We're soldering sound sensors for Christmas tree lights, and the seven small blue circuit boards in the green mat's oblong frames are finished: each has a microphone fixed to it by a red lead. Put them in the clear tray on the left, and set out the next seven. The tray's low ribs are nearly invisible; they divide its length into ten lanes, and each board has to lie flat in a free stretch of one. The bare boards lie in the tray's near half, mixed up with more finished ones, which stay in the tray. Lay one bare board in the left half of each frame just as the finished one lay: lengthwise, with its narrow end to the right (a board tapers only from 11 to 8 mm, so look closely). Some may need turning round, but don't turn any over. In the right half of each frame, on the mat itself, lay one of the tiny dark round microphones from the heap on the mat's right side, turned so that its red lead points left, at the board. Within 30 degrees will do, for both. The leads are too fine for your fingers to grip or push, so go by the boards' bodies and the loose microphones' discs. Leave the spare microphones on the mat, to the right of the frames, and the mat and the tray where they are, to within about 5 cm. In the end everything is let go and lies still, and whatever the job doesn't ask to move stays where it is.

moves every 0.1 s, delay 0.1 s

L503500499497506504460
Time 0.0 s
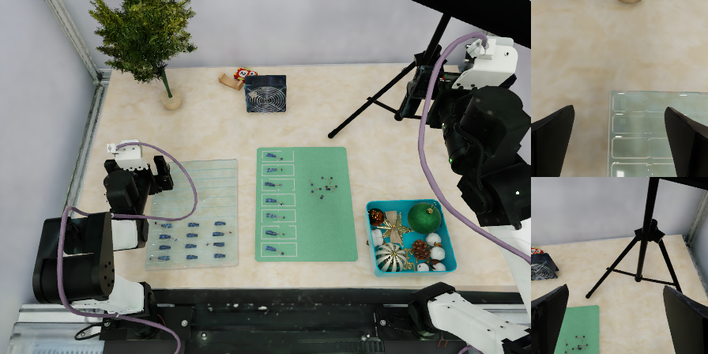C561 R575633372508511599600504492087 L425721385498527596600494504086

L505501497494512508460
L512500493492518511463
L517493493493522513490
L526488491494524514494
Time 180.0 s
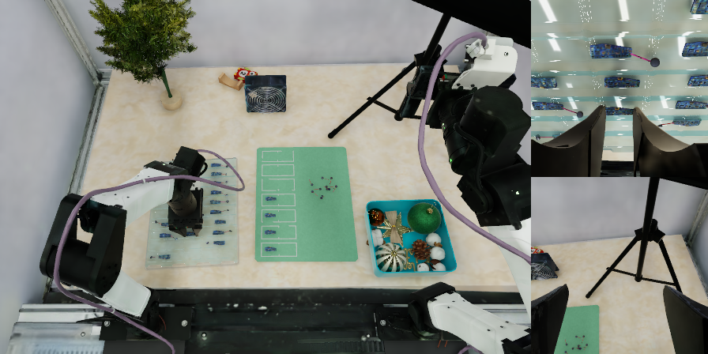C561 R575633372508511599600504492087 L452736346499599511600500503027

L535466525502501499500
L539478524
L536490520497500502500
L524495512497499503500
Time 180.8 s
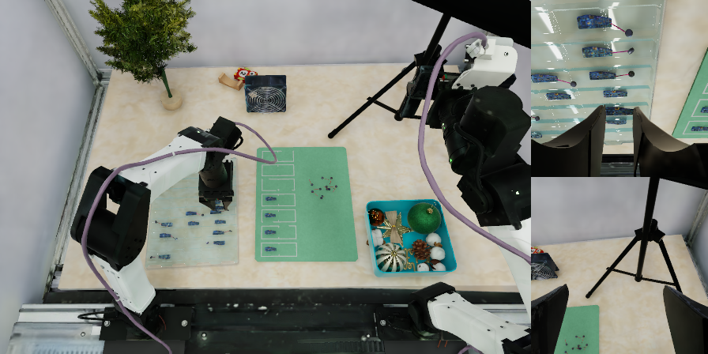C561 R575633372508511599600504492087 L472727361502599512600498500027

L525495517
L526495517
L533495524
L526496518
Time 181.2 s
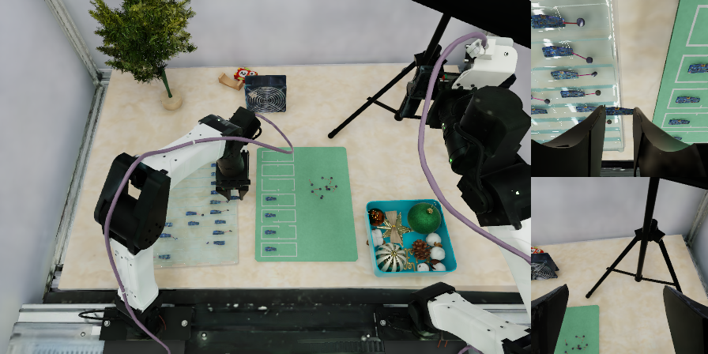C561 R575633372508511599600504492087 L481727367502599512600498500027

L525497516500500502500
L524497516499500503500
L532497523
L526498517
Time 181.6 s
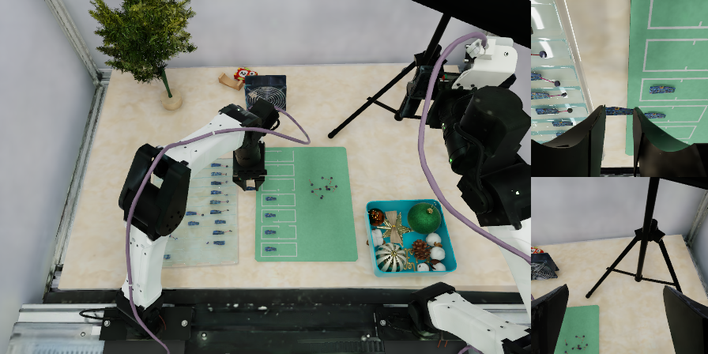C561 R575633372508511599600504492087 L491728374502599512600498499027

L522497512499500503500
L518495509499500503500
L518492512
L512501507
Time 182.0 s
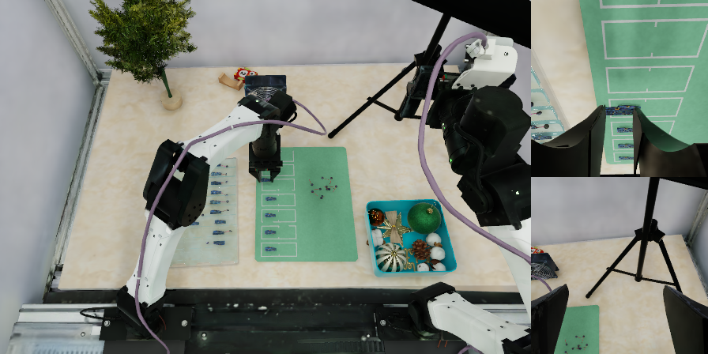C561 R575633372508511599600504492087 L500729380503599513600498498027

L503508498499500504500
L497511496498500504500
L496512497499500504500
L497513497499500503500
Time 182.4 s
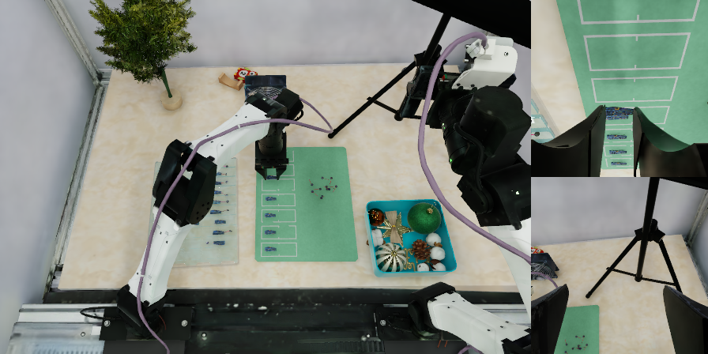C561 R575633372508511599600504492087 L502731382502599512600498498027

L497511498
L499510500
L500509502
L500508502
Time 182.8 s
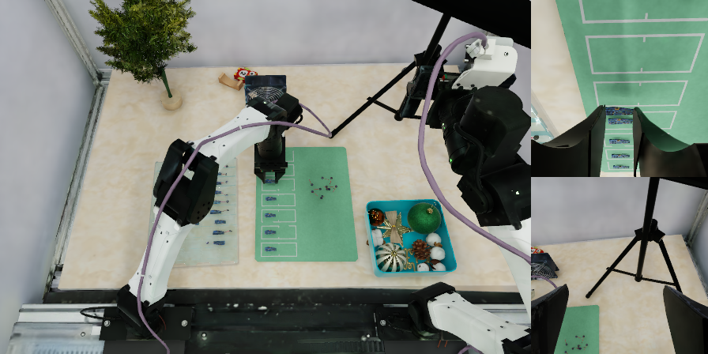C561 R575633372508511599600504492087 L502733381501599510600499498027

L500507502
L500507501
L500506501
L500506501
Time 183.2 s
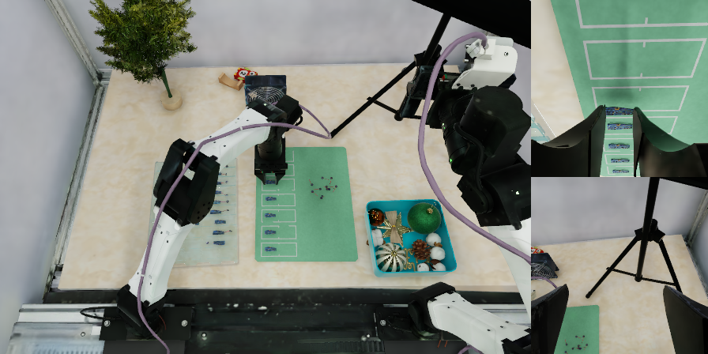C561 R575633372508511599600504492087 L502735381501599511600499498027

L500504501
L499503501
L499503500
L499503500
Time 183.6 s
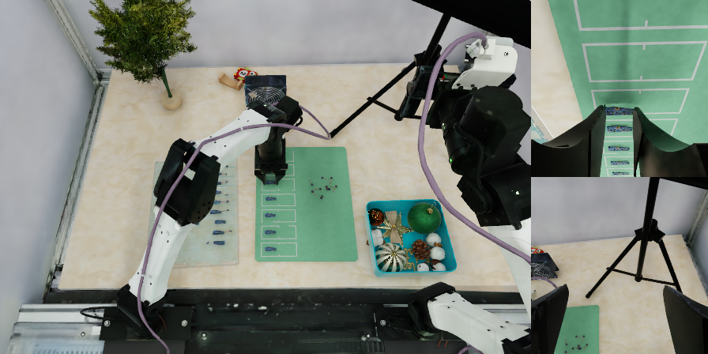C561 R575633372508511599600504492087 L502736381501599511600499498027

L499502500
hold
hold
hold
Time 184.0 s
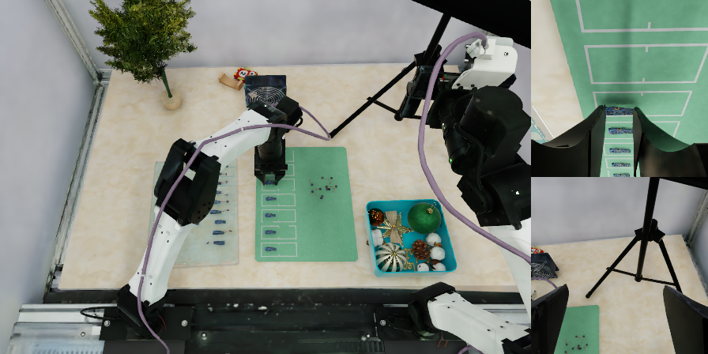C561 R575633372508511599600504492087 L502736381500599512600500498027

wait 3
L500502500
L501504500
L500505500
L500505500
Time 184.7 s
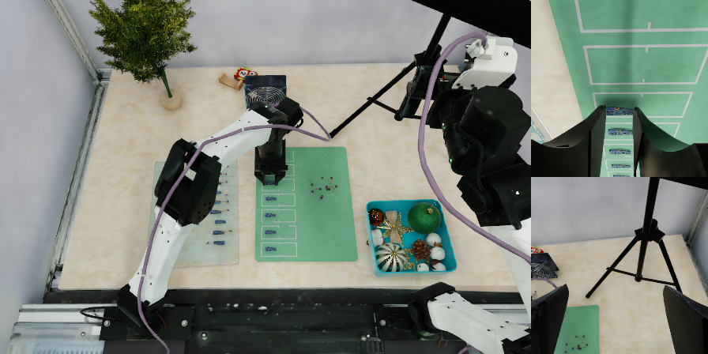C561 R575633372508511599600504492087 L502737381500599512600501498027

L501503500
hold
L501500501501500500514
L501500501501500500513
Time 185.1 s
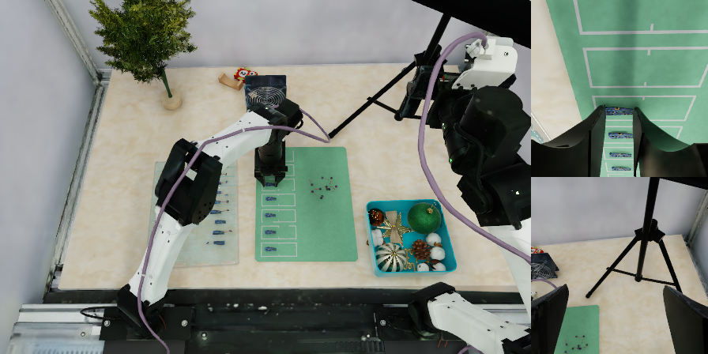C561 R575633372508511599600504492087 L501738381499599511600501498028

L501500501501500499511
L505500501
L506501501500500497500
L506501501500500497500
L507494502500500496500
L508487502501500496500
L508481502501500496500
L508474502501500496500
L501467497501499496500
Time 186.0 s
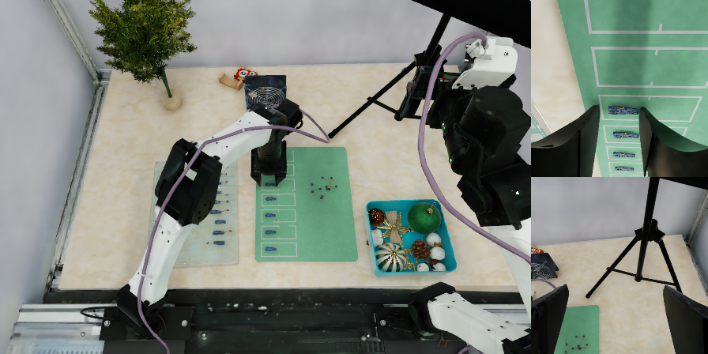C561 R575633372508511599600504492087 L500737381497599512600503499039

L492463490500499497500
L479466479
L469465472500498497500
L465465471501498496500
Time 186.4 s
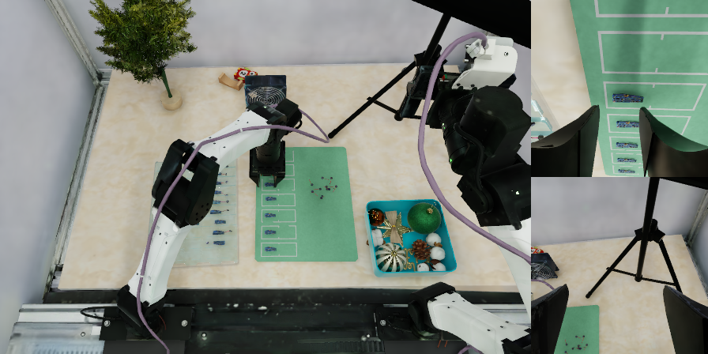C561 R575633372508511599600504492087 L498735377496599510600505499039

L477468485504499494500
L478475490505499494500
L475481488504499494500
L468485479503499495500
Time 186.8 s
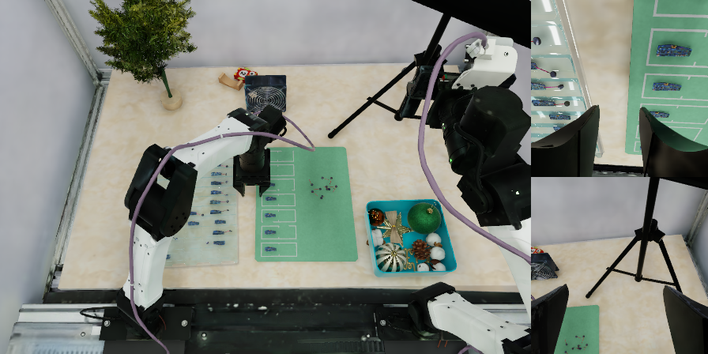C561 R575633372508511599600504492087 L489730368495599509600505501039

L476481487503500495500
L478481489505500494500
L477484489505500493500
L471490481503500495500
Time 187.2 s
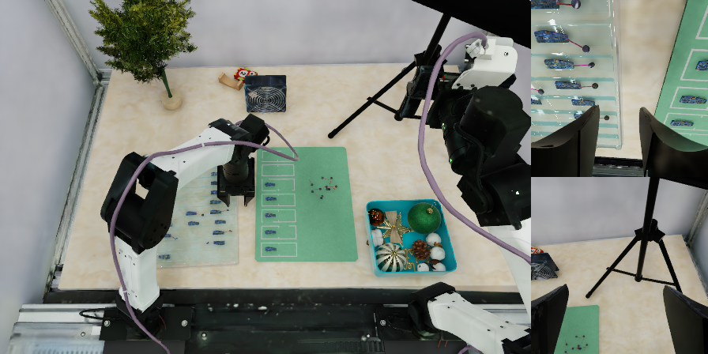C561 R575633372508511599600504492087 L480730361495599509600505502039

L475488485503500495500
L483489492504500494500
L487492494504501495500
L490493496503501495500
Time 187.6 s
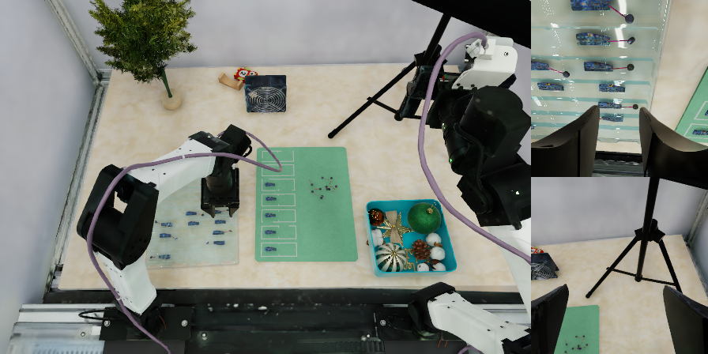C561 R575633372508511599600504492087 L471730355495599509600505504039

L495496499503501495500
L500498504504501495500
L502500504504501495500
L502499505503501495500
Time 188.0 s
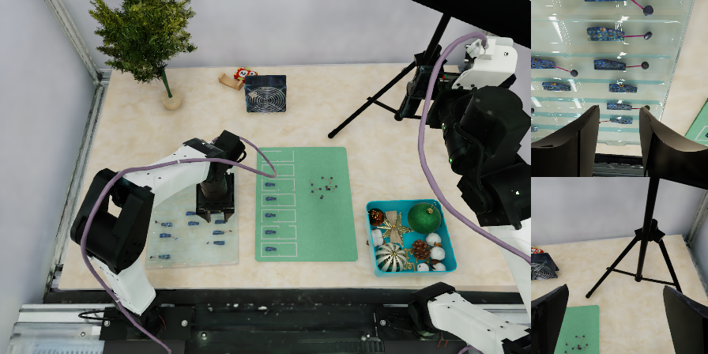C561 R575633372508511599600504492087 L469732353495599509600504504039

L502499505503501495500
L502500505503501496500
L501502504502501496500
L501500503501501496500
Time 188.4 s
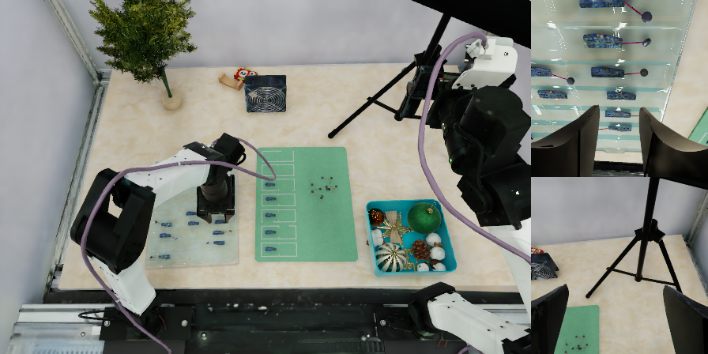C561 R575633372508511599600504492087 L469734353496599511600503504039

L501497504501501497500
L501496503501501497500
L501496502
L500496502
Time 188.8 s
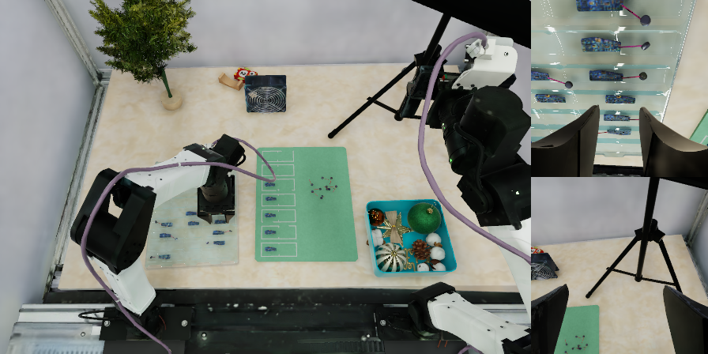C561 R575633372508511599600504492087 L469735354497599512600503504039

L500496502
L500496501
L500496501
L501496501
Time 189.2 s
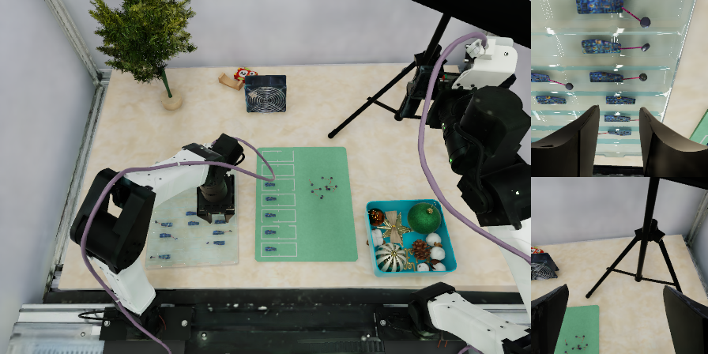C561 R575633372508511599600504492087 L469735354498599512600502504039

L501496501
L501496501
L500496501
L500497501
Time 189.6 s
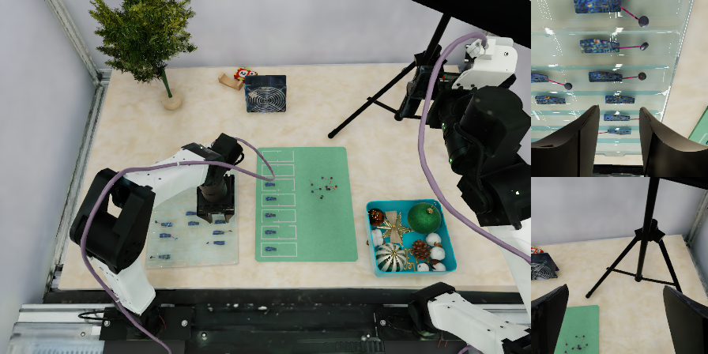C561 R575633372508511599600504492087 L469735354499599511600501503039

L500498501
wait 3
L500504500
L500507500
L500507500
L499510500
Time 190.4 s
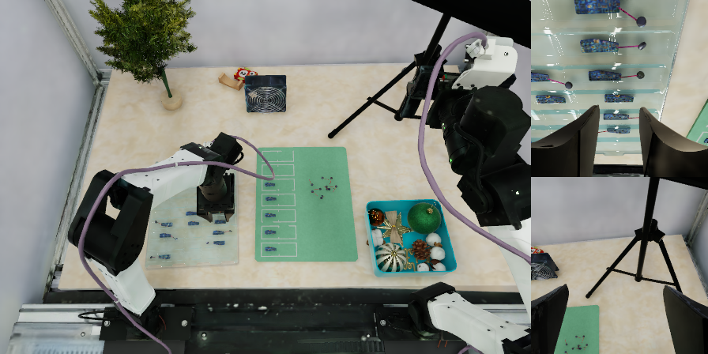C561 R575633372508511599600504492087 L469734354500599513600500503039

L499511500
L499512500
L500512499
L500511499
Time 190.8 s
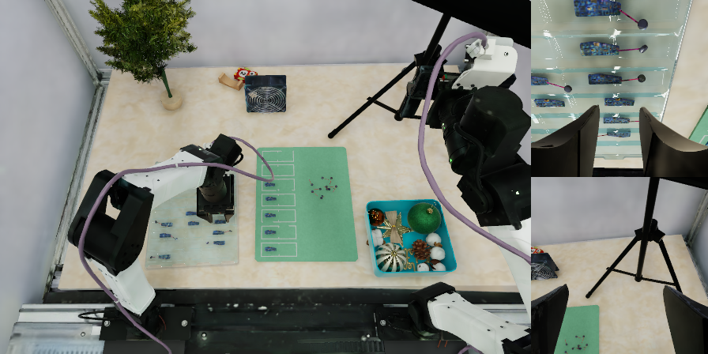C561 R575633372508511599600504492087 L469735354500599513600500503039

L500511499
L499510499
L499509499
L499509498
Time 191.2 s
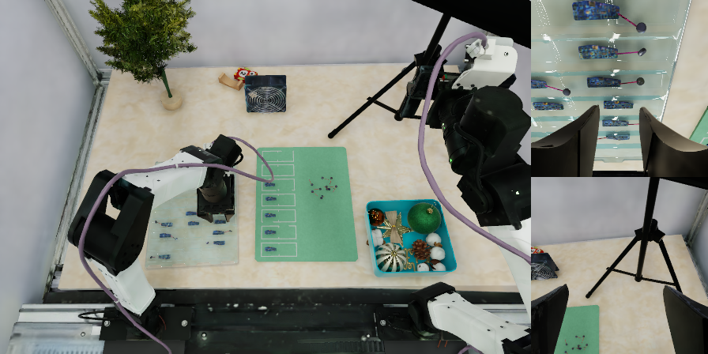C561 R575633372508511599600504492087 L469736355501599514600499503039

L499509498
L499509497
L499507497
L499504499
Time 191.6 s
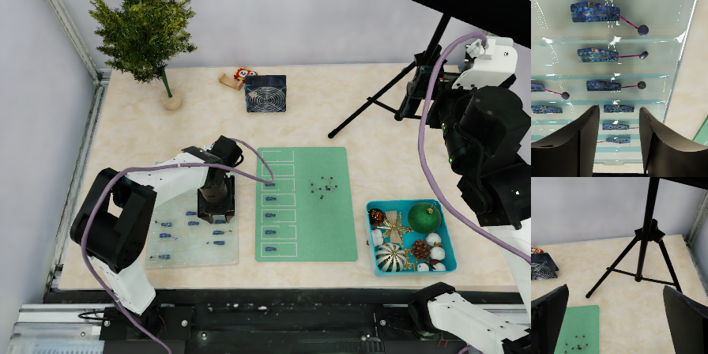C561 R575633372508511599600504492087 L469737354500599513600500503039

hold
hold
hold
L501499501500500500481
L501499501500500500481
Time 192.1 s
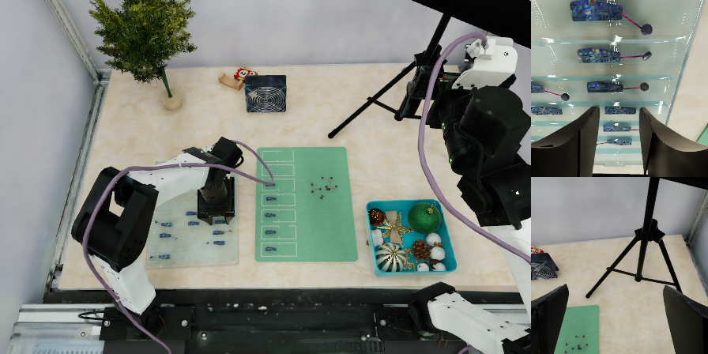C561 R575633372508511599600504492087 L469738354499599512600500503037

L500500500500500500486
L500499500500500500494
L500499500500500500494
L500499500500500500494
L500494501500500500504
L501488502
L501482502
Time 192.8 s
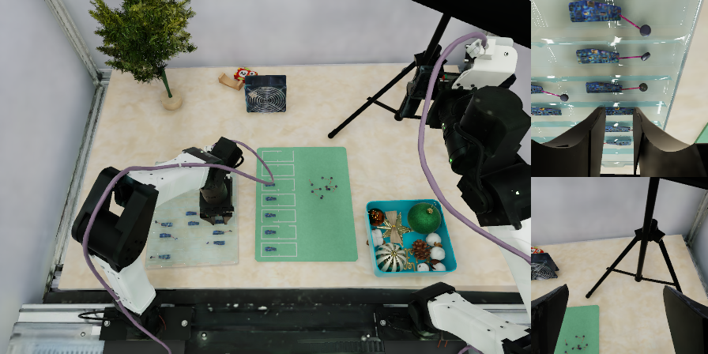C561 R575633372508511599600504492087 L469738354500599512600500503027

L501475502
L510469511501501500500
L518465520502501500500
L527470529
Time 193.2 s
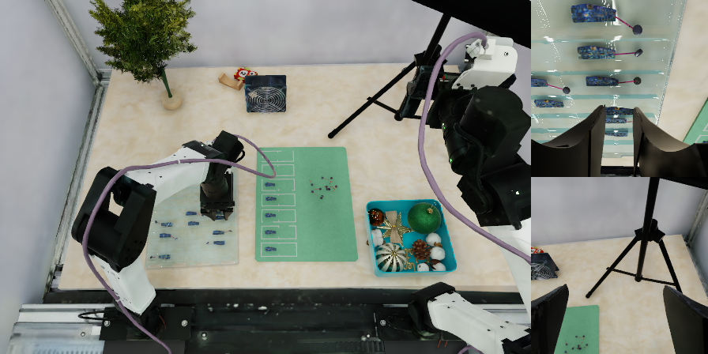C561 R575633372508511599600504492087 L471733357500599513600500503027

L529482530501501501500
L528494524498501503500
L518497513498501503500
L519495516
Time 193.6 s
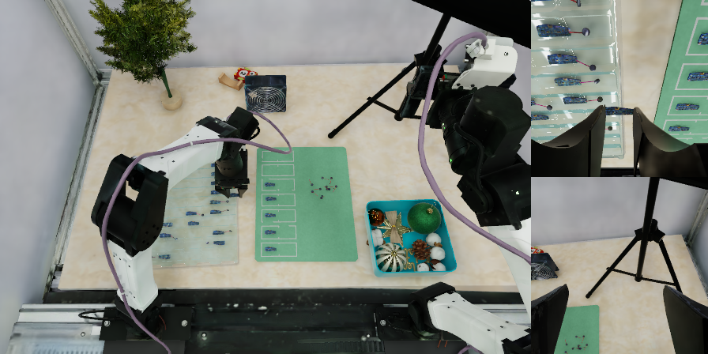C561 R575633372508511599600504492087 L480728369502599516600498501027

L521494520
L529494528501500502500
L522496520
L521498516
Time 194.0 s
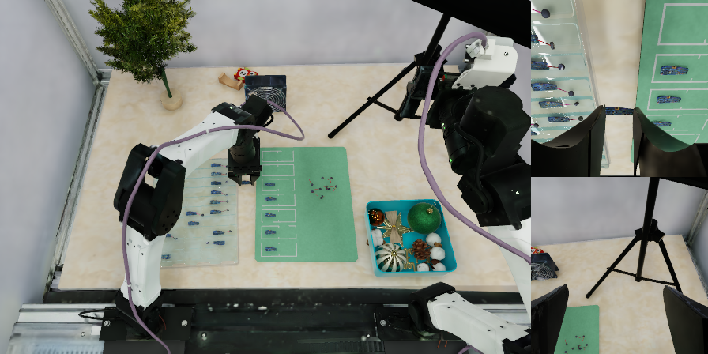C561 R575633372508511599600504492087 L488728378502599517600498500027

L521497517500500503500
L528497527
L521499518
L519498514499500503500
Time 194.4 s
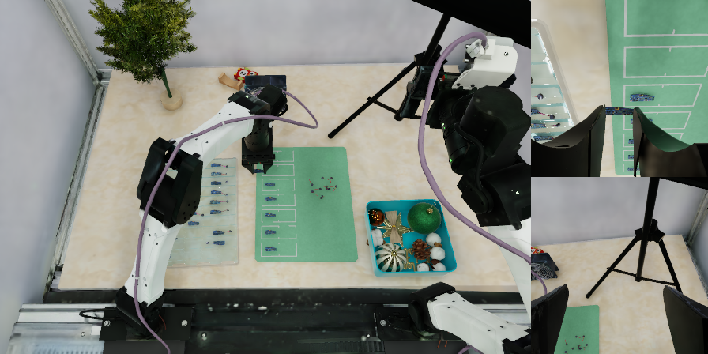C561 R575633372508511599600504492087 L496728387502598519600498499027

L515495510499500503500
L516492513
L510501505
L502508495498500503500
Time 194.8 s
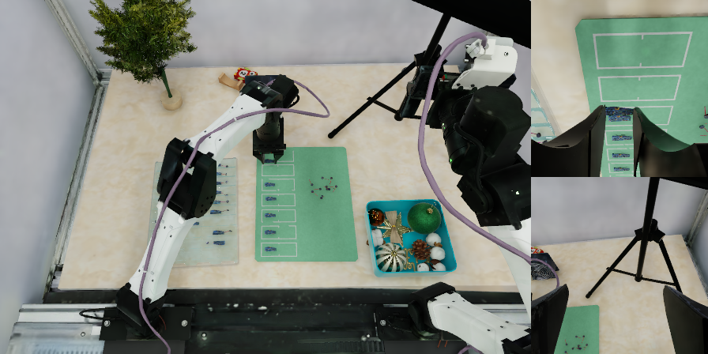C561 R575633372508511599600504492087 L502729394503598520600498498027

L499512491498500503500
L499513492499500503500
L501511496
L504505500
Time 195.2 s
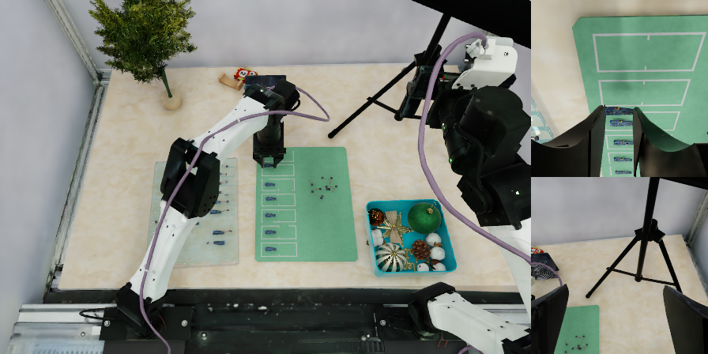C561 R575633372508511599600504492087 L501733392500599517600500498027

L505503501
L505504500
L504504499
L504504499
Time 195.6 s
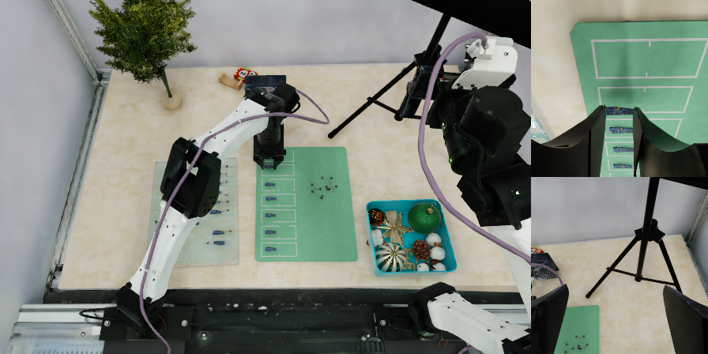C561 R575633372508511599600504492087 L501735392500599517600500498027

L504502500
L504502499
L503502498
L503500498
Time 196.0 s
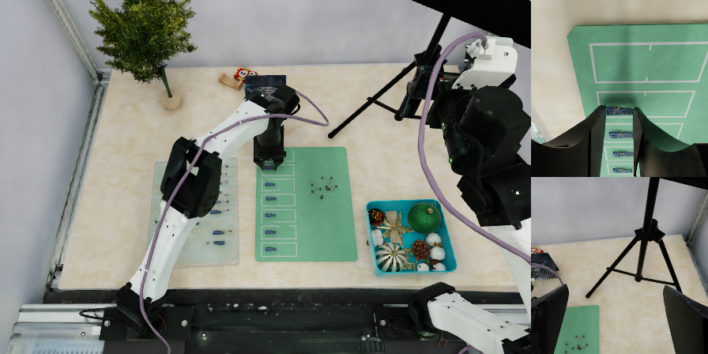C561 R575633372508511599600504492087 L501736392500598517600500498027

L504498499
L504497499
L504498499
L503498499
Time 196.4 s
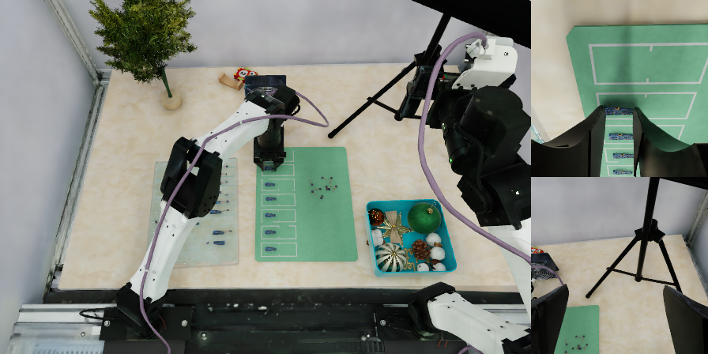C561 R575633372508511599600504492087 L501737392500598518600501498027

L502498499
L500497500
L500496501
L500495502
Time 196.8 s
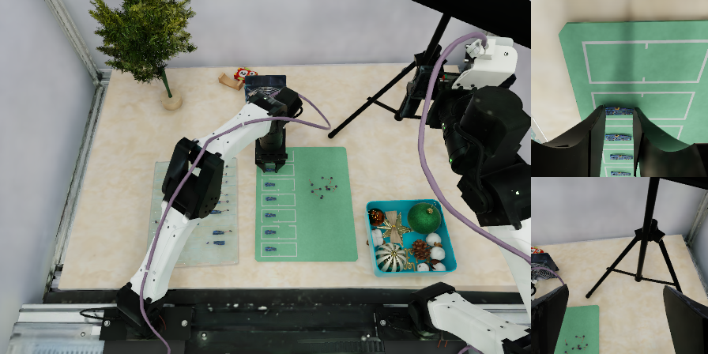C561 R575633372508511599600504492087 L502737391499598518600501498027

L500495501
L500496501
L500496501
L500496501
L500496501500500499514
L500496501500500499513
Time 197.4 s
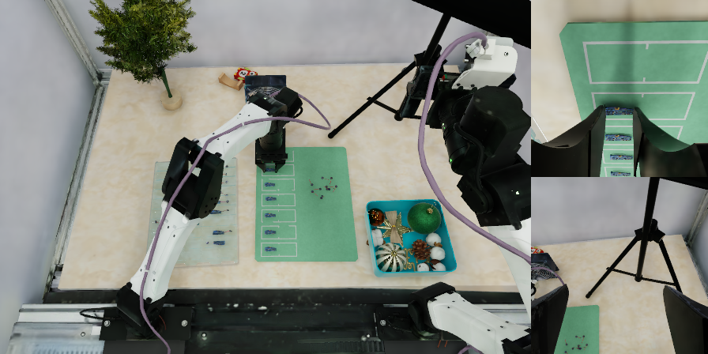C561 R575633372508511599600504492087 L502737391499598518600501498028

L500496501500500499510
L500496501
L500496501
L501496501
L502490501
L503484502501500499500
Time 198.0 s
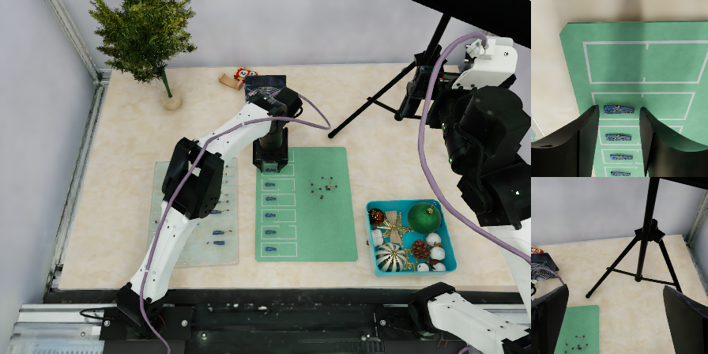C561 R575633372508511599600504492087 L502737391499598518600501498040

L502479501
L500478498
L486478487
L475478479497499501500
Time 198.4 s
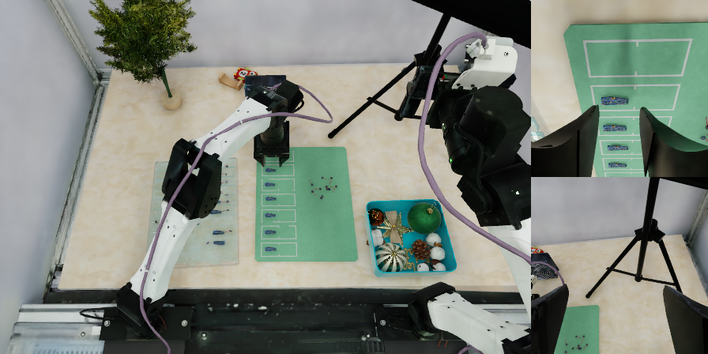C561 R575633372508511599600504492087 L503732393501598521600500498040

L465479471496499501500
L474483481
L473491484
L472500482499500499500
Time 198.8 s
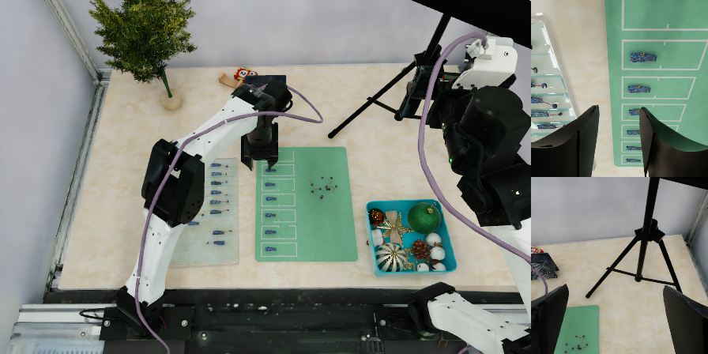C561 R575633372508511599600504492087 L495723385499598519600501500040

L468507476497500500500
L466504476
L466501479500500498500
L467501479
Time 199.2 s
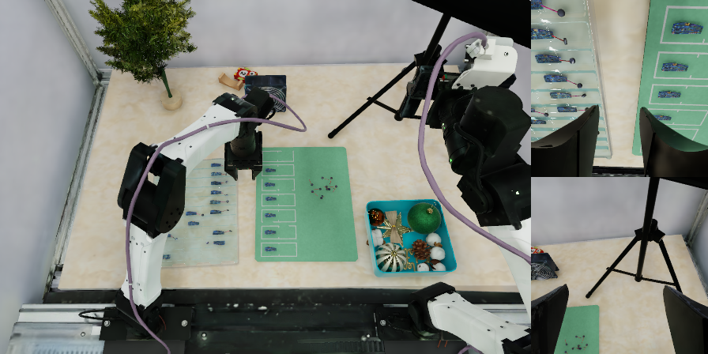C561 R575633372508511599600504492087 L484723377498599516600502502040

L467503479499501498500
L467506478
L468509478498501499500
L467510475497501499500
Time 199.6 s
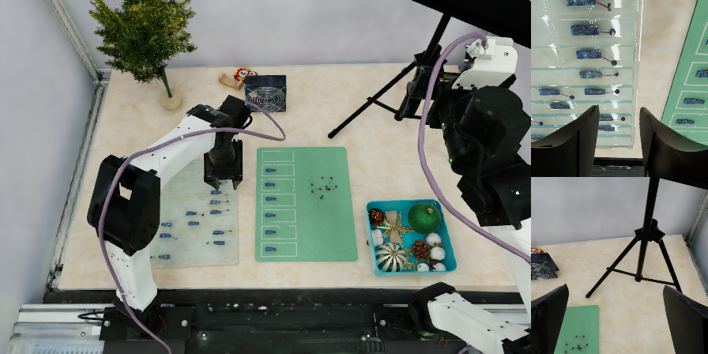C561 R575633372508511599600504492087 L473721369499599516600501503040

L467510476
L467511476497501499500
L467514476497501499500
L471517478497502499500
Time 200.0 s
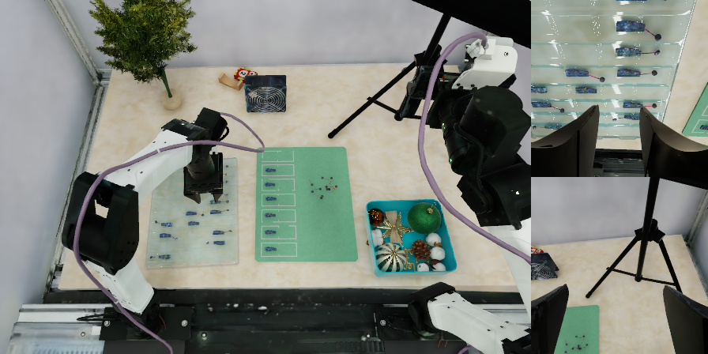C561 R575633372508511599600504492087 L462722361498599514600501505040

L475520480497502499500
L480519484498503499500
L486516489498502499500
L492517494
